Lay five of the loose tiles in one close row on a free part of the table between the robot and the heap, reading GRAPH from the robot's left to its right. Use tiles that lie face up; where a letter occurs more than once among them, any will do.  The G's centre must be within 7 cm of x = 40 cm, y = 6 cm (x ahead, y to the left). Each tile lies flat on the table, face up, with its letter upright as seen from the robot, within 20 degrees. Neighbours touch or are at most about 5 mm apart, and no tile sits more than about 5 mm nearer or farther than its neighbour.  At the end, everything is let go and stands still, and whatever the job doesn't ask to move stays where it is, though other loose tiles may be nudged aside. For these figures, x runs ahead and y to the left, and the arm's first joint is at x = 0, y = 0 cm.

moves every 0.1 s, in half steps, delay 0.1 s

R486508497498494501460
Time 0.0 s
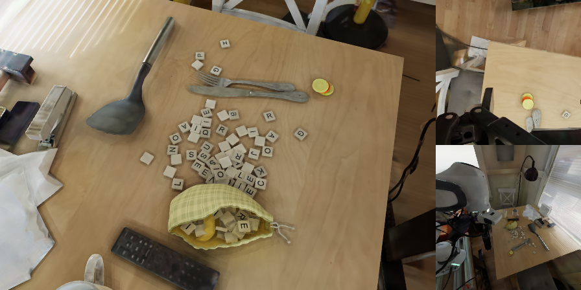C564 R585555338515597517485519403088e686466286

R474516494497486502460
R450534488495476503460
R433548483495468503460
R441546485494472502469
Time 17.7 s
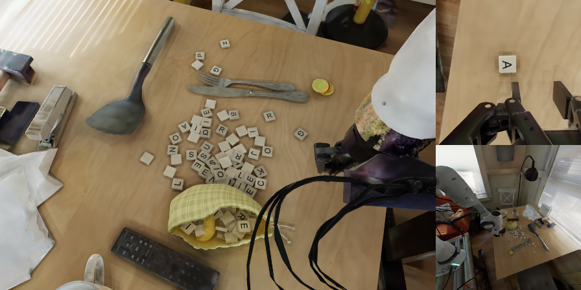C564 R548628299499600501400499506039e616471284

R451472573499494496500
R448476577499494496500
R445484582502496496500
R441492584502496496500
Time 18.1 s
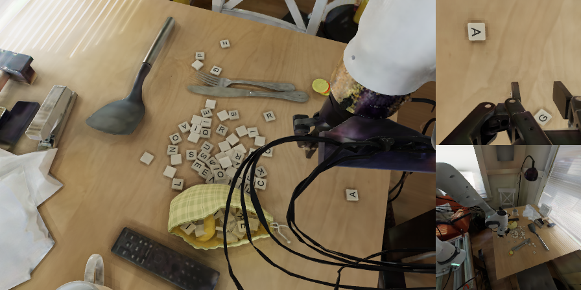C564 R540623308498600499400498505039e615472287

R441498584504496495500
R439502584503494493500
R436504583503494493500
R436506583503496493500
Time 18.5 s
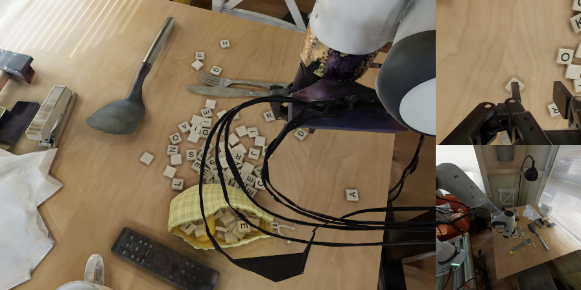C564 R530621321498600499400498503039e610475290

R435508581501496494500
R434510580501496494500
R434512577
R431514577
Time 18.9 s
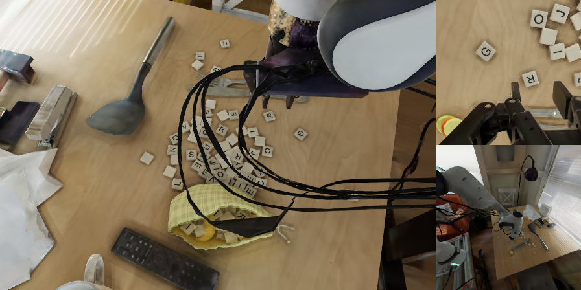C564 R522620332498600500400498501039e604479293

R430516575501496497500
R430516575
R430518575
R429520576
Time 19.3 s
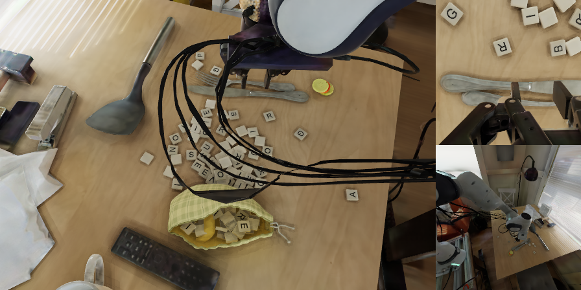C564 R512621344498600500400498500039e597486298

R429522576499496496500
R427524577499496496500
R427528577499496496500
R427530577
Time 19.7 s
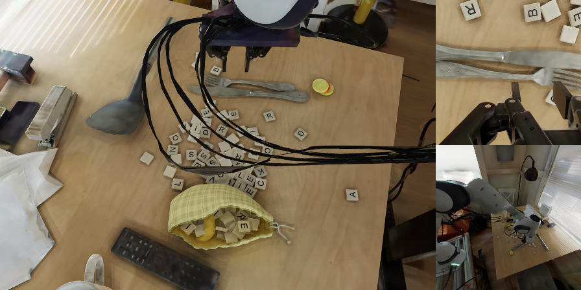C564 R504622354498600500400498499039e592493302

R426534576
R430536570501496497500
R437536563
R446538552
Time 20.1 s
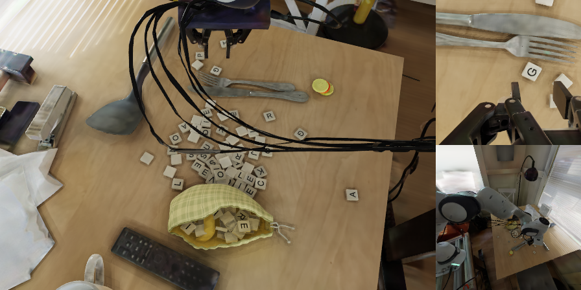C564 R495624365499600500400499497039e586503308

R455536541
R461532532
R468528524499496496500
R474524518
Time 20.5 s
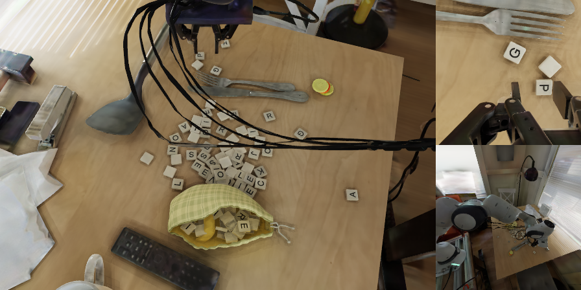C564 R490628371499600500400499497039e583512313

R479524515
R482524512
R487522509
R490522507
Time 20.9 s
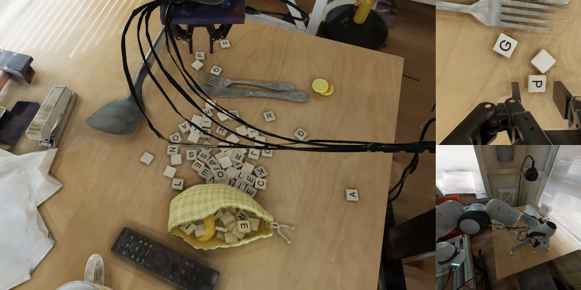C564 R488631373499600499400499495039e582518315

R492522506
R495518503
R496514501
R497510499
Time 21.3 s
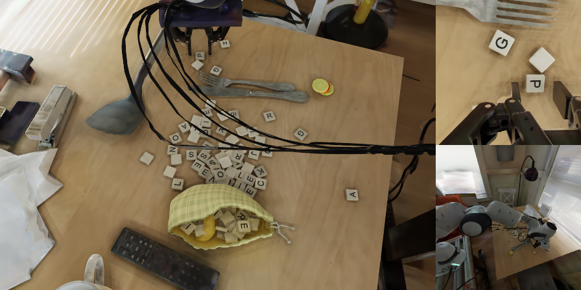C564 R487633374499600499400499495039e581520316

R497508499
R499506498
R500506500
R500506500
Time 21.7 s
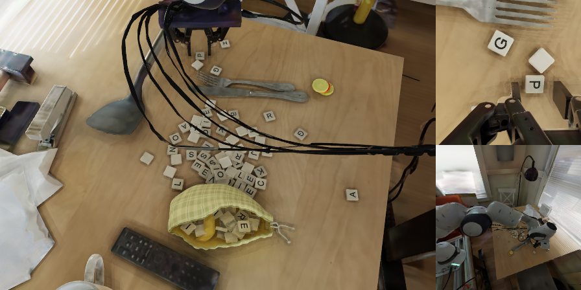C564 R486633374499600499400499495039e581521316

R498506501
R499504503
hold
hold
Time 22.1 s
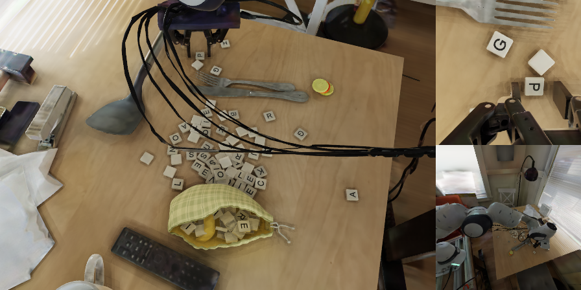C564 R486634374500600499400500494039e581522316

hold
hold
hold
hold
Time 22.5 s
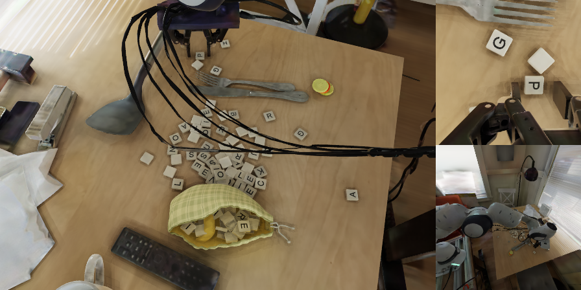C564 R486634374500600499400500495039e581523316

hold
R502498499500502500460
R502498499501502502460
R502490496501502502463
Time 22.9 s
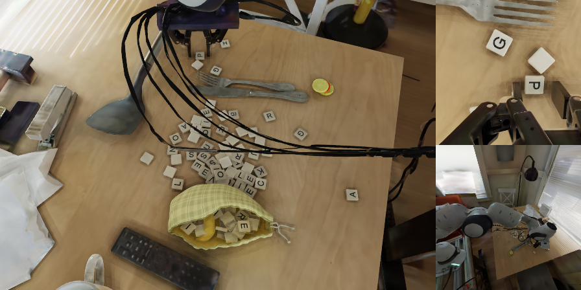C564 R486634374501600500400500495032e581523316

R505482494501500502474
R518468480501500502482
R531456467500502500482
R551450448500502500482
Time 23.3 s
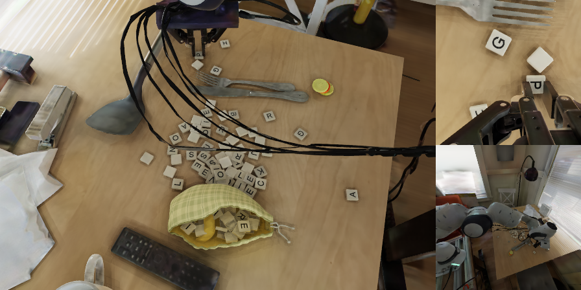C564 R486633373500600499400500496017e581520315

R567450432503504501490
R576456431
R587462425
R596468424502504499490
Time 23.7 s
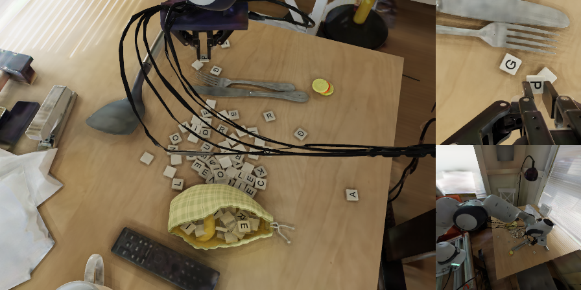C564 R490628366500600499400500497017e583511311

R604470426
R591472442
R593474441503504501490
R593474438504506502490
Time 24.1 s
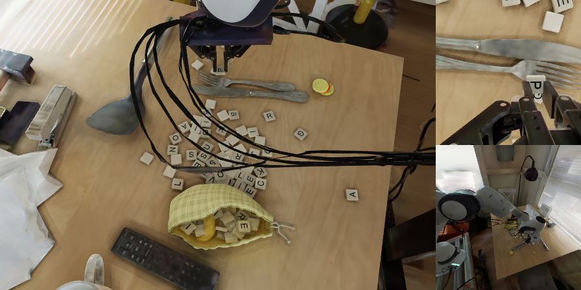C564 R500626355501600499400501497017e588499304

R599476432504506502490
R587478443504506502490
R588478441502504503490
R591480442502504503490
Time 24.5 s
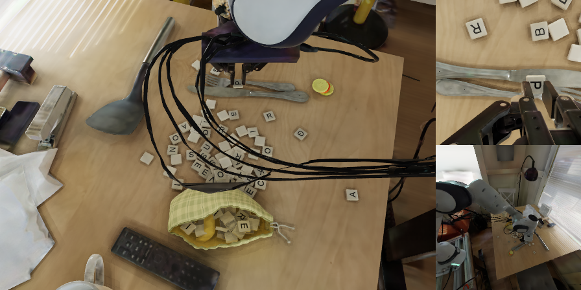C564 R508625347502600499400502499017e592492300

R598480437502506503490
R586480448504504502490
R588482444502504503490
R588482441502506503490
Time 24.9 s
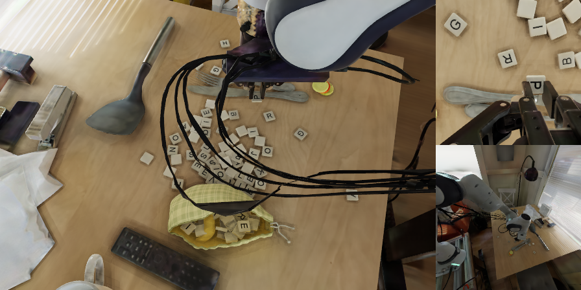C564 R516624338502600499400502500017e597485297

R595484437502506503490
R583484448502506503490
R585486447502504503490
R586486445503504505490
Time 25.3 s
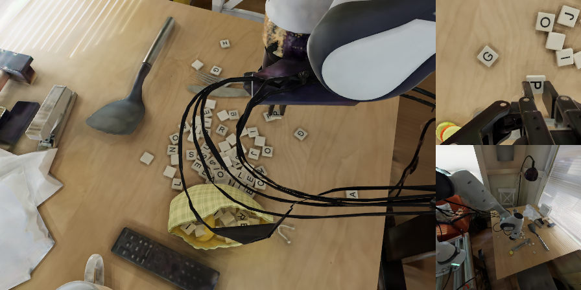C564 R525625329502600499400502501017e603480293

R592490439503506505490
R581488449501506504490
R583490445501506504490
R585492447501506504490
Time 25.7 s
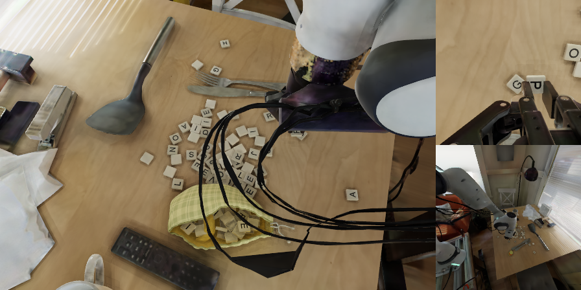C564 R533625320502600500400502502017e607476291

R590496440501506504490
R578494451501504504490
R579498448501504504490
R575500451502506506490
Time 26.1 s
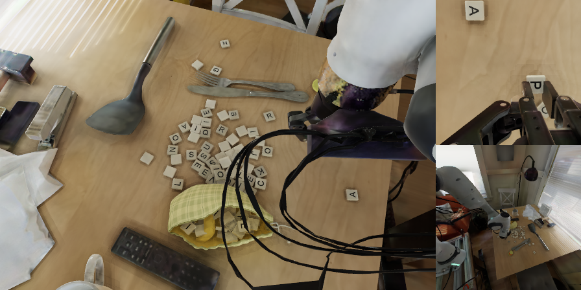C564 R542627311503600500400503504017e612473288

R574502452502506506490
R567506456499506506490
R558506465499504506490
R550504473499504506490
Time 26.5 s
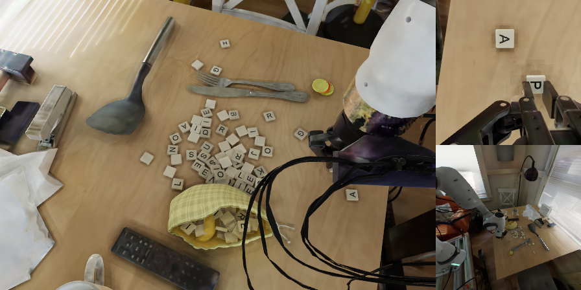C564 R550630304503600501400503504017e614472286

R541500479499506506490
R535500483499506506490
R530500487497506507490
R528502491497506507490
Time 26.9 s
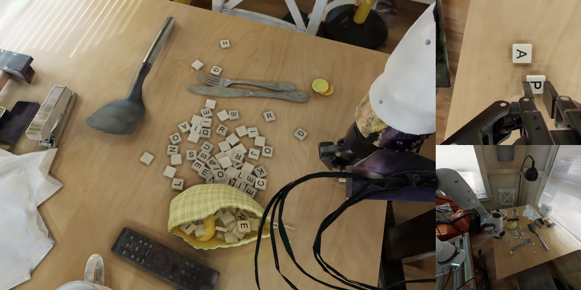C564 R553632301503600501400503505017e614472285

R525504495499504506490
R524506500
R522508507
R520508511
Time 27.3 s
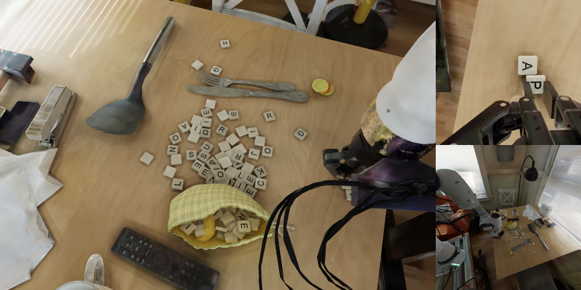C564 R554633298502600500400502506017e614472285

R519506514
R517506515
R519506514
R519506514
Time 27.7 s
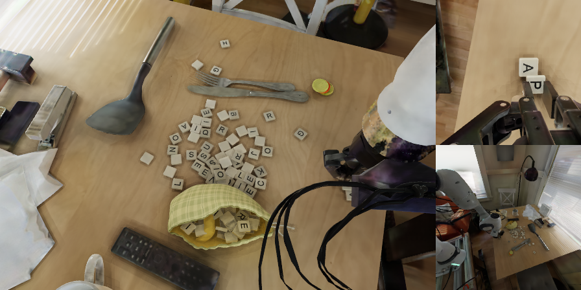C564 R554633298501600500400501506017e614472285

R519506514
R519506514
R519506514
R519506514
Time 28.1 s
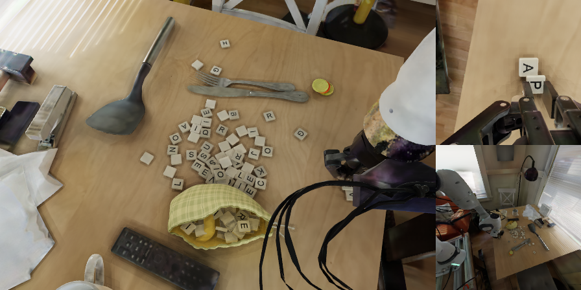C564 R554633298500600500400500507017e614472285

R519506514
R515498511
R511490509
R515490511
R519490514
R519490514
R519490514
R519490514
R519490514
R517494510
R511496505
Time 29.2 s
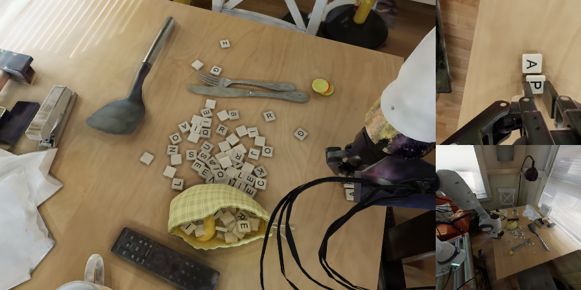C564 R556633299501600500400501508017e614472285

R506498501
R502502499
hold
hold
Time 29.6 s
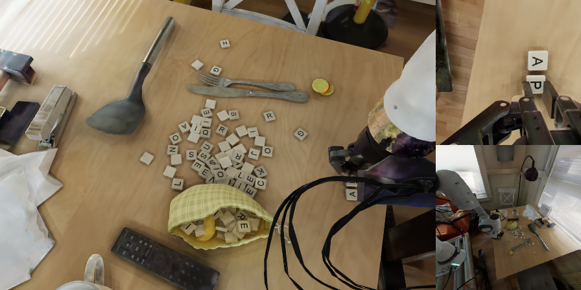C564 R557633300501600501400501507017e614472285

hold
hold
hold
hold
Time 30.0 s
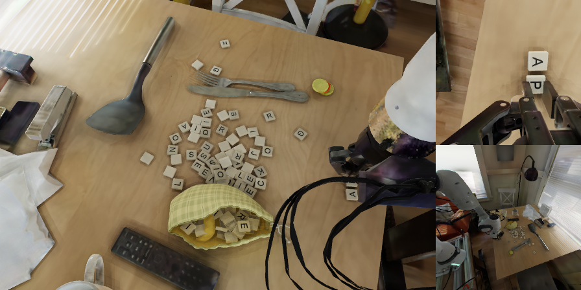C564 R557633300500600501400500506017e614472285

hold
hold
hold
hold
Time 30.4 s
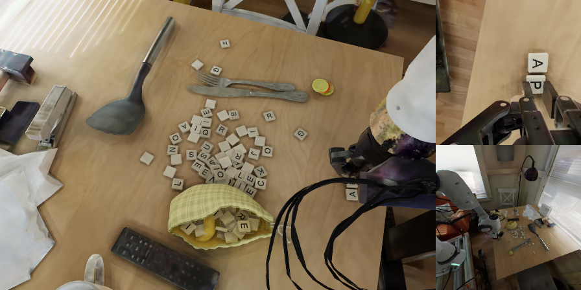C564 R557633299500600501400500507017e614472285

R497500499
R497500495
R497500495
R497500495
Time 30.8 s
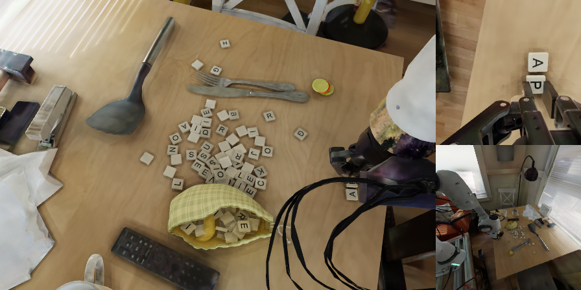C564 R557634299500600500400500507017e614472285

R496500498
R496500498
R496500498
R496500498
R496500498500502500514
R496500498500502500513
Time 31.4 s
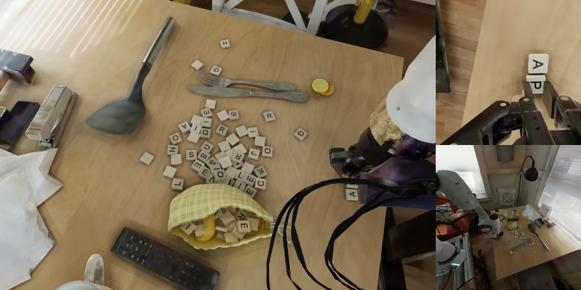C564 R557634299500600500400500506017e614472285

R496500498500502500513
R497500499500502500506
hold
hold
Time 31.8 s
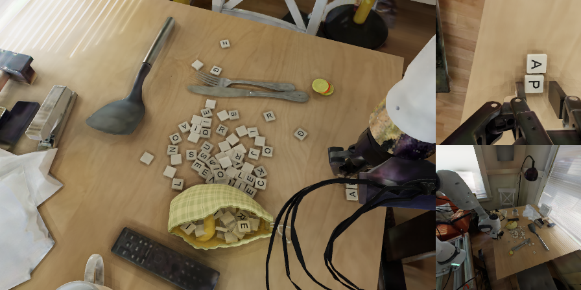C564 R556633299500600500400500506031e614472285

hold
hold
hold
hold
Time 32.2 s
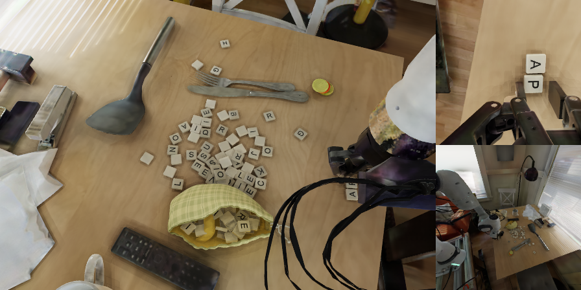C564 R556633299500600500400500507031e614472285

hold
R497490502500500500509
R495478506500498500509
R485466525499508498507
R476452543499518498500
R465448563499528498500
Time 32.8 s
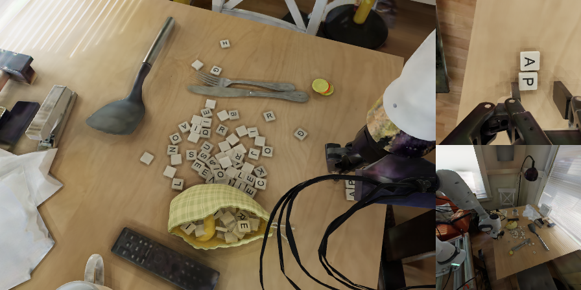C564 R555632300499600501400499510040e614472285

R458448573497534499500
R462456568497532499500
R461464571498532497500
R459472574498532497500
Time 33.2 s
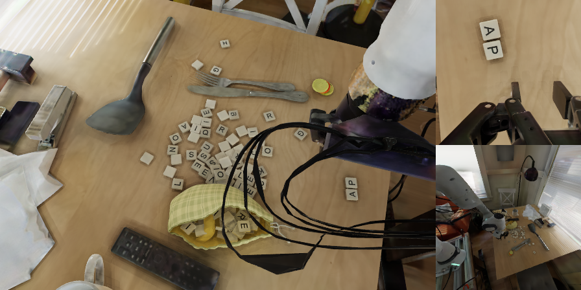C564 R548626310499600501404498526039e616471287

R456476584499534496500
R467486569501524497500
R465494573499526496500
R463500574501528494500
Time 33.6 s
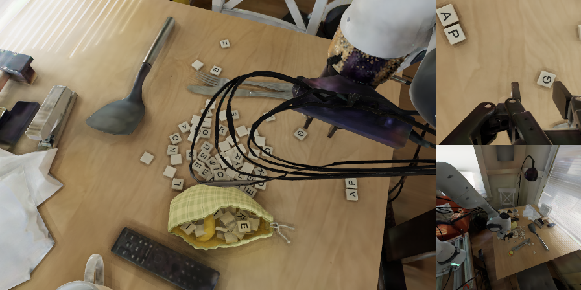C564 R541622321498600500409498542039e614472290

R456500584499532496500
R464502568499524496500
R462504572499526496500
R458506577499528496500
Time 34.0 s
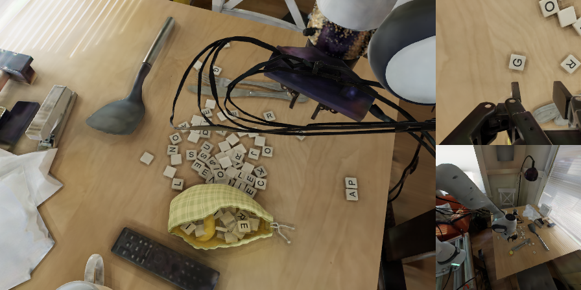C564 R535621329498600500415498553039e610474291

R453504586499532496500
R464504571499524496500
R461508573501526494500
R458510577499530496500
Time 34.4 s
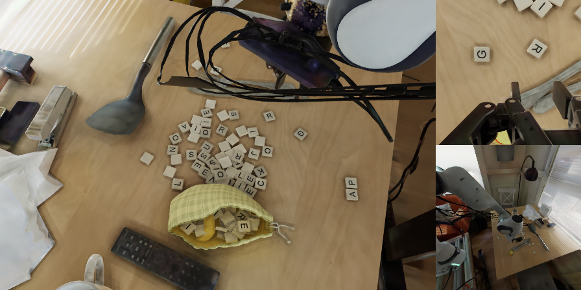C564 R529621338498600500424499564039e605478293

R450510586499534496500
R462510572501524497500
R460512576501526497500
R460514579499528496500
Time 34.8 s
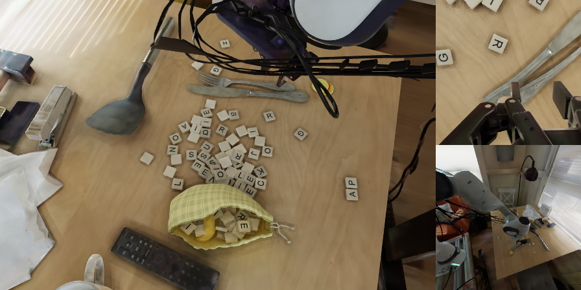C564 R523621348498600500434499575039e600483295

R451514587499532496500
R462512572499524496500
R458516577499526496500
R458520580499530496500
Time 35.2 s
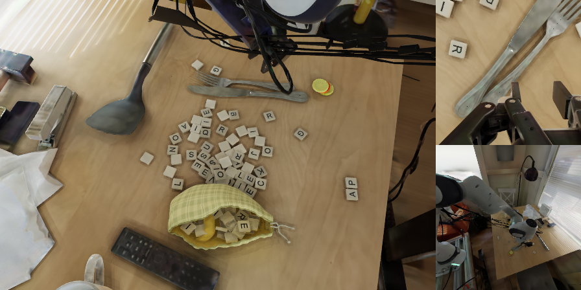C564 R517622357498600500445499583039e595489298

R450522590499534496500
R462518575501524497500
R461524578501528497500
R461528573501530497500
